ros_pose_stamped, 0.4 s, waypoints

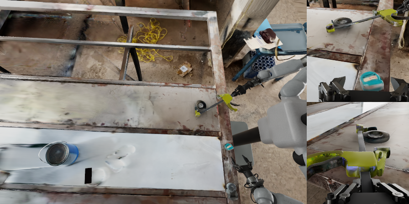R 258 -304 35, 78 48 -41, 50 -86 -6, 18. L 324 216 124, 14 -81 -57, -98 -18 0, 85. Camera 928 285 1343, 2 -36 -93, -100 -4 0
right_pose: {position: {x: 0.2579, y: -0.3037, z: 0.0352}, orientation: {x: -0.814, y: -0.204, z: -0.519, w: 0.165}}
right_gripper: {position: 0.0178}
left_pose: {position: {x: 0.3239, y: 0.2156, z: 0.1241}, orientation: {x: 0.680, y: -0.569, z: 0.354, w: 0.297}}
left_gripper: {position: 0.0854}

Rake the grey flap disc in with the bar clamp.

right_pose: {position: {x: 0.2346, y: -0.3120, z: 0.0352}, orientation: {x: -0.813, y: -0.204, z: -0.520, w: 0.164}}
right_gripper: {position: 0.0000}
left_pose: {position: {x: 0.3240, y: 0.2157, z: 0.1239}, orientation: {x: 0.680, y: -0.569, z: 0.354, w: 0.297}}
left_gripper: {position: 0.0863}
